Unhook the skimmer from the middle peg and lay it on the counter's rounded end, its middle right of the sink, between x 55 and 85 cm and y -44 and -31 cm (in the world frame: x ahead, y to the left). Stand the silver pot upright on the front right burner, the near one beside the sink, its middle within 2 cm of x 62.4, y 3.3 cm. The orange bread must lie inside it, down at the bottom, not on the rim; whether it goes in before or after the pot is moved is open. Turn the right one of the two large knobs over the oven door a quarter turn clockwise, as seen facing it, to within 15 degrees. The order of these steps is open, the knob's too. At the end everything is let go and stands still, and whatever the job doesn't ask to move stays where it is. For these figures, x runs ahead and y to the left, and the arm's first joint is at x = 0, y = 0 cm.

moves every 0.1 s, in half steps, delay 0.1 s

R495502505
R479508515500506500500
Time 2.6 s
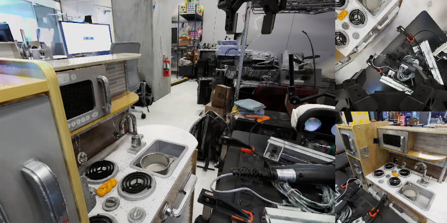C521 R542498354501600501593499536085

R454520531501512502500
R424536550501520502500
R392556568503528505500
R361580582503534505500
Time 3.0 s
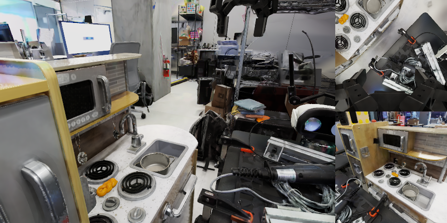C521 R538500358500600502595499532085

R333606589504542507500
R308634588504548509500
R347612566502538507500
R335636558502542507500
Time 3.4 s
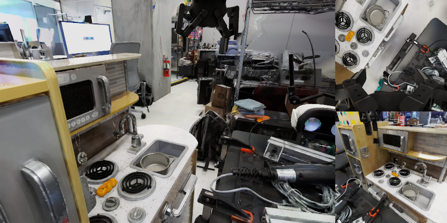C521 R519511369498600504599501516085

R325662548502544509500
R305698538501550511500
R344666526500540508500
R341690513499544510500
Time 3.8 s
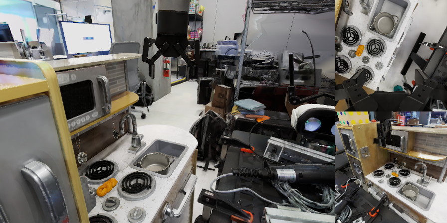C521 R498529375495600505600505498085

R344710495497546510500
R378672492498536508500
R378696477497540510500
R383712464497542510500
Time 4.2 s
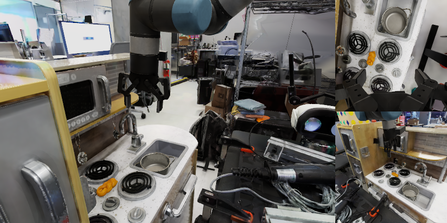C521 R480552376492600506598509480085

R385732450497544512500
R413688455498536508500
R425688448496534507500
R439678444496532507500
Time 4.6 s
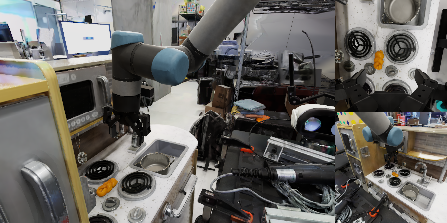C521 R466576372489599507592513464085

R450672441496530507500
R460654443496526507500
R473620455496520505500
R484580469497514503500
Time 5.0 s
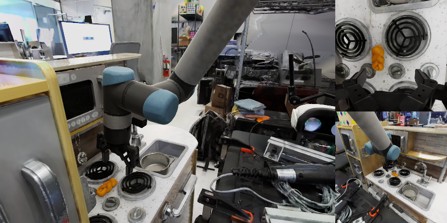C521 R460596366487599507587515453085

R493548479498508501500
R497528487
R500516492
R502510494
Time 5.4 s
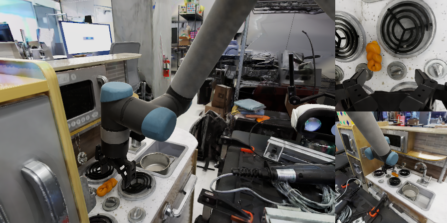C521 R458603363486599507584516449085

R501506496
R501504496
R501504498
hold
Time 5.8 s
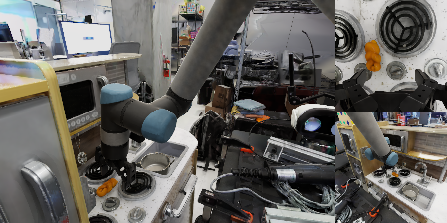C521 R458604363486599507584516449085

hold
hold
hold
hold
R494502509500500500466
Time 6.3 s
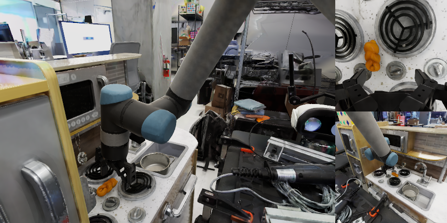C521 R458604363486599506584515449085

R485508517501500498466
R477512523501500498466
R472516528
R471518531499500498478
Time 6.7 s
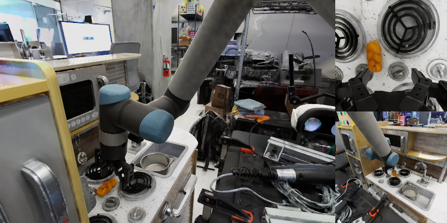C521 R457605364486599507584515449066

R471518531499500498493
R476516529
R479518525
R482518522
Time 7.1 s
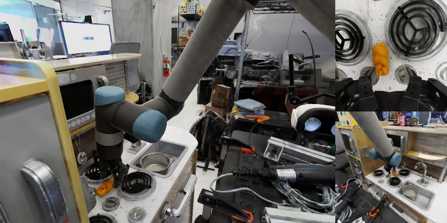C521 R453607367487599506585514449051

R482520520
R485520519
R485518517499500498500
R488518515
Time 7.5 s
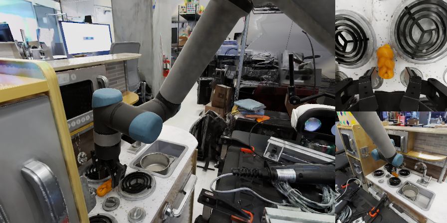C521 R451609369487599506585514449051

R490516514
R491514512
R493514511
R496514507
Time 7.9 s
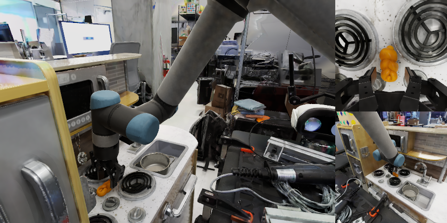C521 R449611371488599506585513449051

R498514506
R499514504
R499514504
R499512504
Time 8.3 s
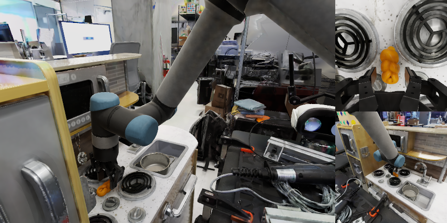C521 R449612371488599505585513449051

R499510504
R499510504
R499508504
R501508504
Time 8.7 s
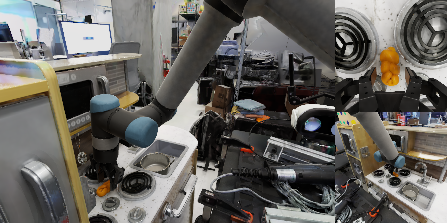C521 R448614371488599505585513449051

R501508504
R501508504
R499508504
R499508504
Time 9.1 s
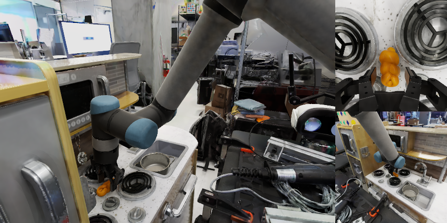C521 R448615372488599505585513449051

R499508504
R499508504
R499506504
R499506504
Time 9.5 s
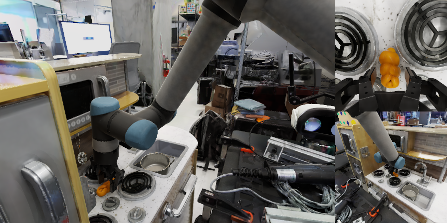C521 R448616372488599505585513449051

R501504504
hold
hold
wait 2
R500500500500500500460
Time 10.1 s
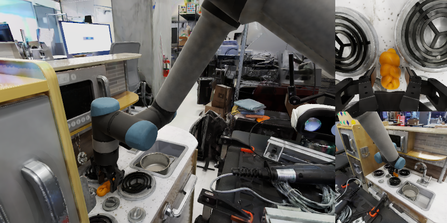C521 R448616372488599505585513449051

R500500500500500500460
R501500498500500500460
hold
R501500498500500500461
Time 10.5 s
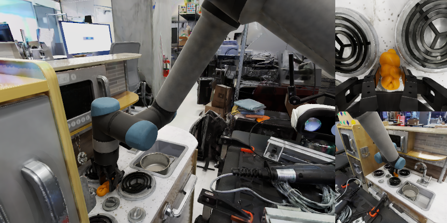C521 R448616372488599506585513449037

R503494497501500498466
R503496497501500498467
R503496497501500498467
R502496499
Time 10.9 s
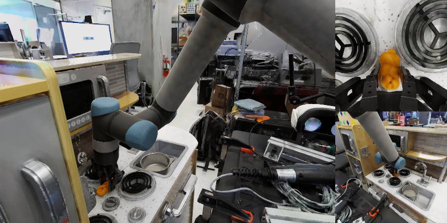C521 R448616372488599506585513449034

R501496498
R501496498
R501496498
R503480497
R505466497
R526442511
R545422525
R574406547
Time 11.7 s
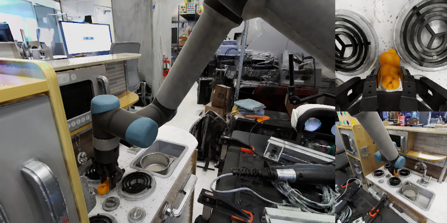C521 R449613372489599506585512449034

R594396565
R609390578499500498490
R618388584
R592414565
